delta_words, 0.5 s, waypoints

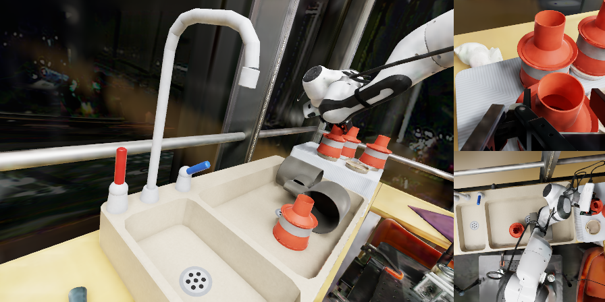R 534 130 942, 73 52 44, 52 0 -85, 66. Camera 428, 8 34 94, 97 -23 0

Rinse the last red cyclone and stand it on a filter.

R left 33 up 42 near 21 tipaway 2 cw 4 tipleft 5 close 1
